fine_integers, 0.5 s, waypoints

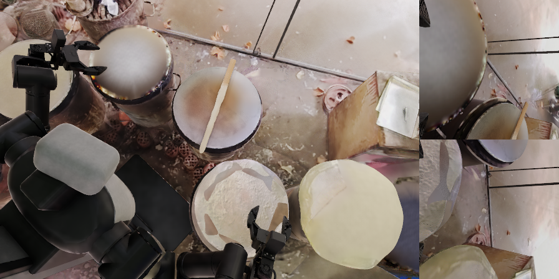R 378 -454 195, 76 29 -59, 36 -93 0, 92. L 379 442 201, 75 -33 -57, -40 -92 1, 92. Camera 218 -292 1262, 18 17 -97, 68 -73 0
37837,-45359,19495,-26137,-4943,-13382,9240,37924,44170,20087,25660,-5264,13409,9240

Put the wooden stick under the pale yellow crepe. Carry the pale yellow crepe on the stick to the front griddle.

36827,-44969,19595,-26025,-5820,-13084,9240,38205,41767,20061,25777,-6964,13214,9240
